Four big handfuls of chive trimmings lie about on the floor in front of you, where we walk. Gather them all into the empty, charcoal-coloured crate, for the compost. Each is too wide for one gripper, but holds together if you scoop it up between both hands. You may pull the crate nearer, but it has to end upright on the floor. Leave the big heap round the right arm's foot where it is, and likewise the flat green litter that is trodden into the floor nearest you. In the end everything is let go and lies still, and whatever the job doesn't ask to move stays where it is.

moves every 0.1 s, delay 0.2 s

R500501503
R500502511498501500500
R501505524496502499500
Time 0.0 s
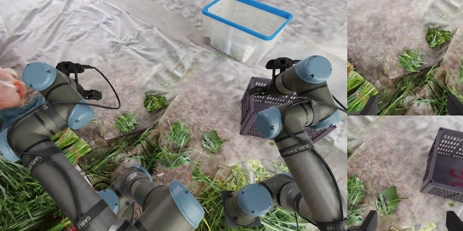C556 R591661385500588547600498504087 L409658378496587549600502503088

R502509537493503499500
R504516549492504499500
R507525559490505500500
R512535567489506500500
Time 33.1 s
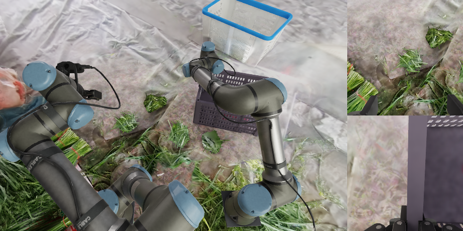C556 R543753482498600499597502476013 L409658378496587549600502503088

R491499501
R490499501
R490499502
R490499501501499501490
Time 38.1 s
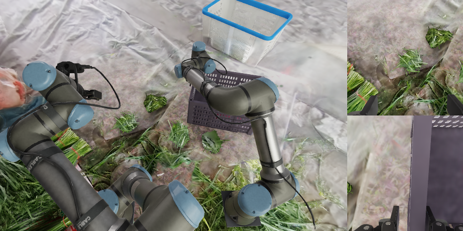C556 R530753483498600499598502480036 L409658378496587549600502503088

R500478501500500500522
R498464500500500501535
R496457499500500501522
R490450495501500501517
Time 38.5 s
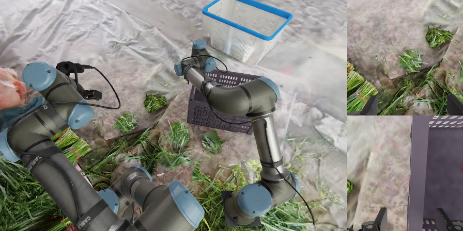C556 R530747483499600499598501480070 L409658378496587549600502503088

R485449492501500500505
R477452488
R474456488
R482473492
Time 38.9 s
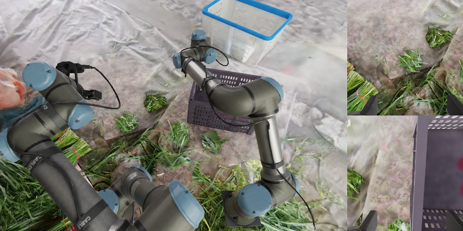C556 R526729480498600499598502480088 L409658378496587549600502503088

R492488497
hold
hold
L499501502
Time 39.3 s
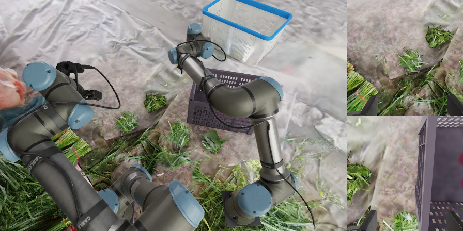C556 R521723478498600499598502480088 L409658378496587549600502503088

L495503506499497497500
L489507514498494494500
L483512522497491491500
L478517529496489490500
L474523535495486488500
L470531541494483486500
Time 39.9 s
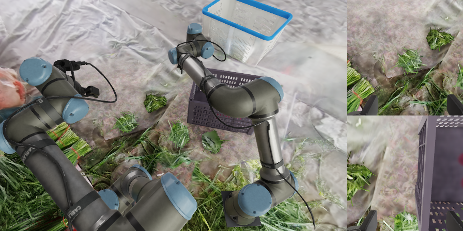C556 R521723478498600499598502480088 L403662385500589546599493513088

L468539546493481484500
L467548549491479483500
L468556551490478483500
L470565552488476483500
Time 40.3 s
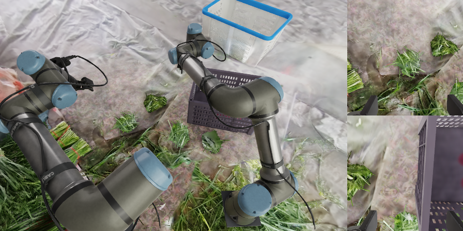C556 R521723478498600499598502480088 L392675401508592539590477537088

L472574552487476483500
L476582550486475484500
L480590546485475485500
L485595542485475486500
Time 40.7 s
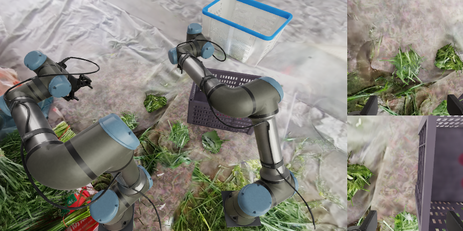C556 R521723478498600499598502480088 L381701419518594528568468566088

L489599537484475487500
L495600531484476489500
L500598525483478490500
L504595519484479491500
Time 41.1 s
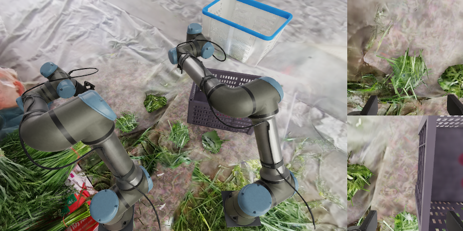C556 R521723478498600499598502480088 L377737433527595516538474589088

L506589514485481493500
L509581508487483494500
L509571505488486495500
L509558502490489496500
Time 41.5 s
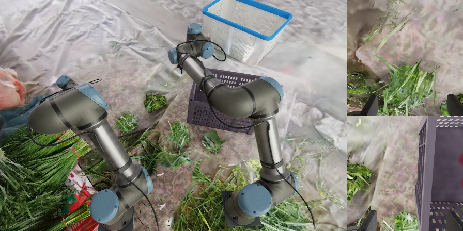C556 R521723478498600499598502480088 L378770439534594505512490599088

L508543501493492498500
L505526499496495499500
L502512500498498500500
L501504499
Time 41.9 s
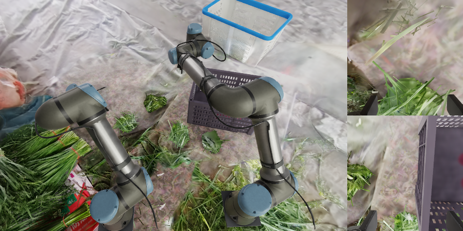C556 R521723478498600499598502480088 L381787439537593501500499600088

hold
hold
hold
R499501500
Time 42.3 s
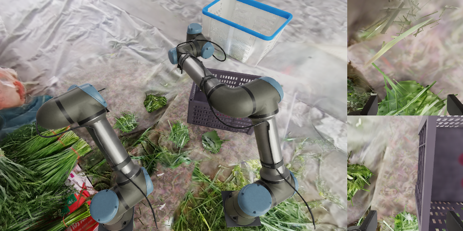C556 R521723478498600499598502480088 L381788439537593500500500600088

R495503500500502500500
R488508499500505500500
R481514499500508500500
R475521498499510500500
R469524498499512500500
R463527496499515500500
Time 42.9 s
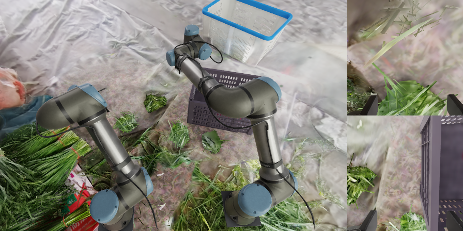C556 R515726478498600500596502471088 L381788439537593500500500600088

R458530495500517500500
R456533492500518500500
R453536490499519500500
R451538488499520500500
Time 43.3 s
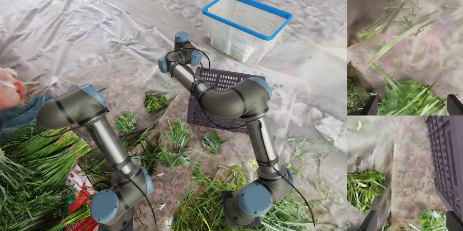C556 R501736476497600500588503453088 L381788439537593500500500600088

R449540485499521500500
R448540482499522500500
R448541480499523500500
R448542478499523501500
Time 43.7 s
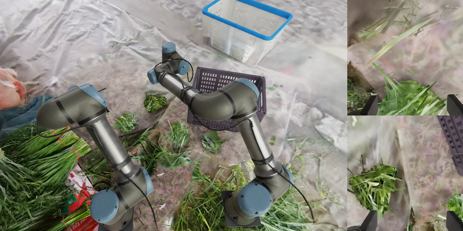C556 R482748470497600500572503431088 L381788439537593500500500600088

R449542476499522501500
R450542474499522501500
R452541473498522500500
R455539472498521501500
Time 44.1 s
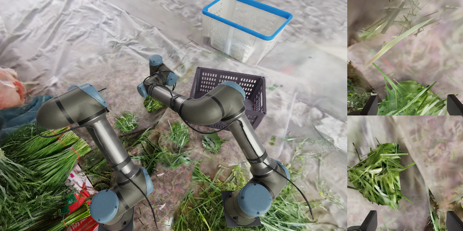C556 R463762462496600501550503413088 L381788439537593500500500600088

R459537472498520501500
R461535472499519501500
R465534473499518500500
R470531475499516500500
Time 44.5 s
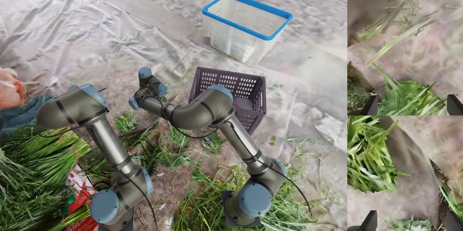C556 R447775452494600500525502403088 L381788439537593500500500600088

R475527477499514501500
R479524480498512501500
R483520483499509500500
R487515487499507500500
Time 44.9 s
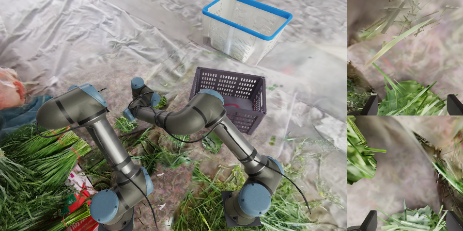C556 R437784443493600500507501400088 L381788439537593500500500600088

R492510492500504500500
R498507497
R501505499
R501504499
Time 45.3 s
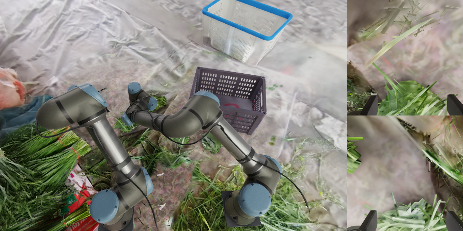C556 R433787440493600500500500400088 L381788439537593500500500600088

R501503499
R501503499
R501503500
R501502500
hold
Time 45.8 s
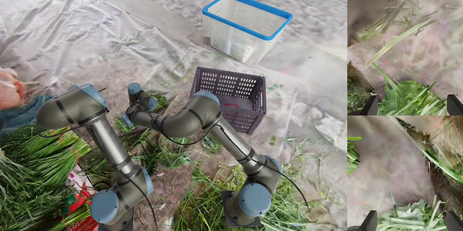C556 R434788440493600500500500400087 L381788439537593500500500600088

hold
hold
R501503501500499500460 L502503500500499500460
R502506502500499500460 L504507499500498500460
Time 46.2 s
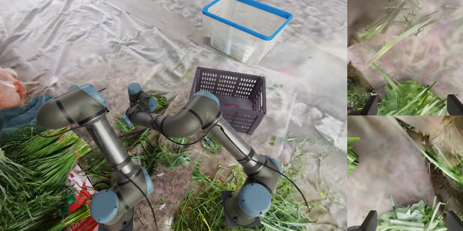C556 R434788439493600500500500400087 L381788439537593500500500600088

R503509503500498500460 L505509499500498500460
R504510503500498500473 L506509499500498500475
R504510503500498500490 L506509500500498500490
R503508502 L505507500
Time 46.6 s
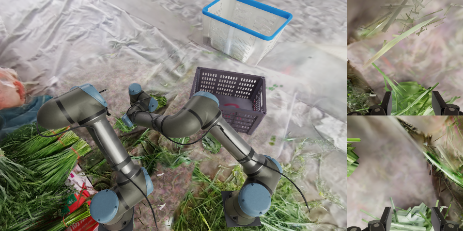C556 R435791440493600500502500400047 L383790439537593500498501600046

R502509500 L502508500
R501510500 L500509500
R501512500 L500511500
R500512500 L500510500
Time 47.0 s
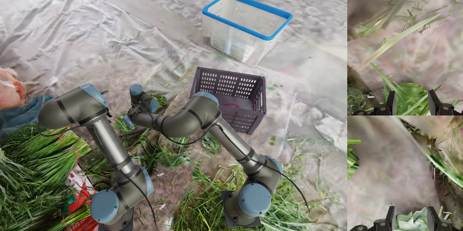C556 R435794441493600500503500400044 L384794438537593501497501600045

R500511500 L499510501
R500511500 L499510501
R500511500 L499510501
R500512500 L499510501
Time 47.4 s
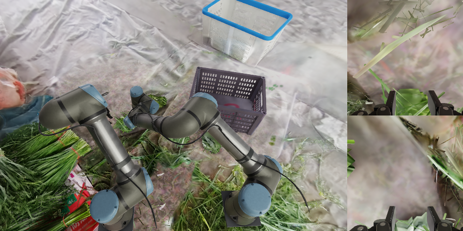C556 R435797441493600500503500400044 L384798438537593500497501600045

R500511500 L499510501
R500511500 L499510501
R500512500 L499510501
R500512500 L499510501
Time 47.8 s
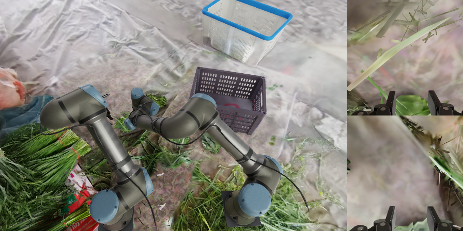C556 R435801441493600500503500400044 L384801438537593500497501600045

R499511500 L499510502
R499510500 L499510502
R497510500 L501509502
R496510500 L504508501
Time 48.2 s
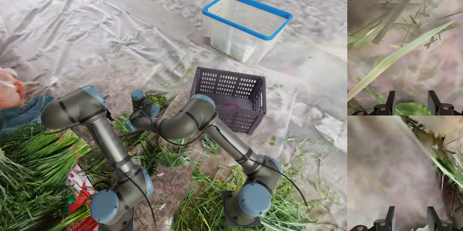C556 R435805441493600500503500400044 L384805438537593500497501600045

R493507500 L507505501
R491504499 L509503501
R491501499 L508501501
R493501499 L506500501
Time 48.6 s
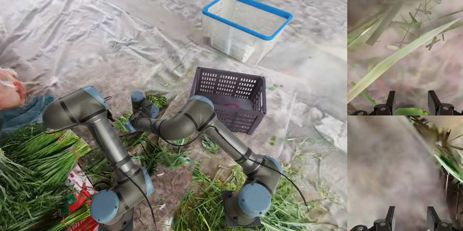C556 R433808441493600500503500400044 L386808438537593501497501600045

R494501499 L505499501
R495501499 L505499501
R495501499 L505498501
R495501499 L505498501
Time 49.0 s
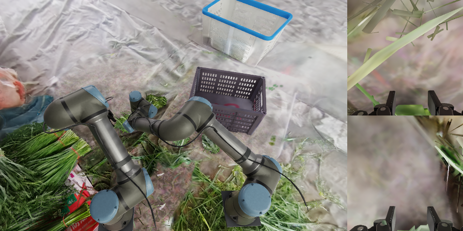C556 R431808441493600500503500400044 L389808438537593500497501600045

R494501499 L505497502
R494501499 L505497502
R494501499 L504497502
R495501499 L504497502
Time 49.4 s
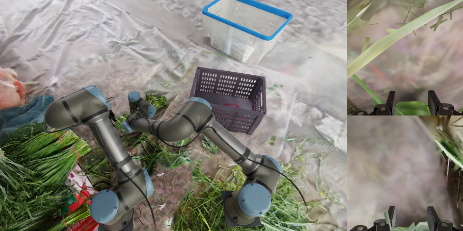C556 R429808441493600500503500400044 L391808438537593500497501600045

R495501499 L504497503
R494501499 L506497502
R492500499 L507498501
R492500499 L507498501
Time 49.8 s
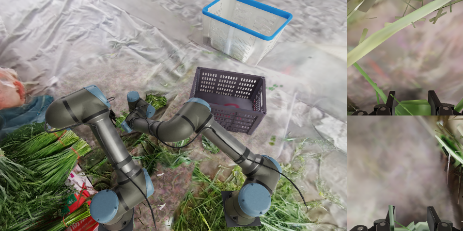C556 R428808441493600500503500400044 L392808439537593500497501600045

R500500500 L500500500
R500500500
R500499500 L499500500
R499497501
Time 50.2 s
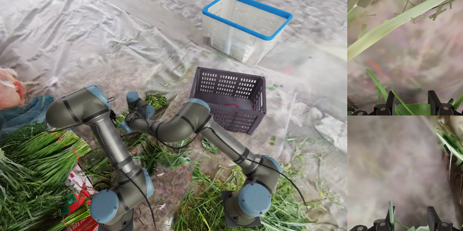C556 R428809440494600499503500400045 L392808438537593501497501600045

R498496500 L501498501
R497494500 L502496501
R496489500 L503491501
R495485500 L503486501
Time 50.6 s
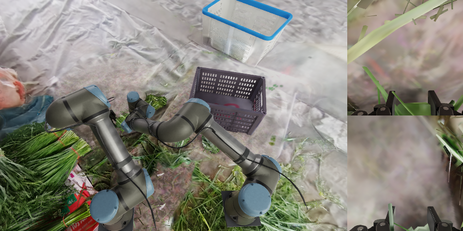C556 R428809441494600499503500400045 L392808438537593500497501600045

R495487500 L503488501
R496493500 L503494501
R496496500 L503498501
R496496500 L502498501
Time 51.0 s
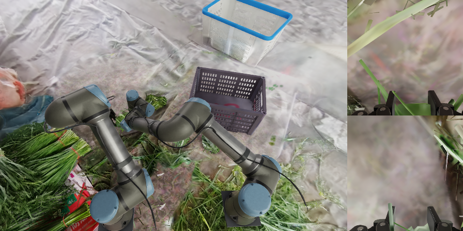C556 R428806441494600499503499400045 L392805438537593501496501600045

R496496500 L502498501
R496496500 L502498501
R496496500 L502498501
R496496500 L502498501
R496492500500499500500 L502494501500498500500
R496488500500497500500 L503490501500497500500
R495482500 L503484501
R495479500 L503481501
R500473499 L508475500
